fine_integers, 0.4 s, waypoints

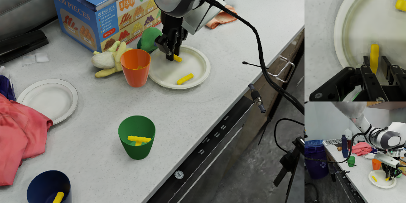R 617 -191 16, -1 0 -100, 19 98 0, 24. Camera 338 438 612, 31 -57 -76, -88 -48 0
61658,-19125,1617,-3005,-31140,2,2428

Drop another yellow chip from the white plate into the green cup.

61472,-19025,1515,-2973,-31277,56,2354
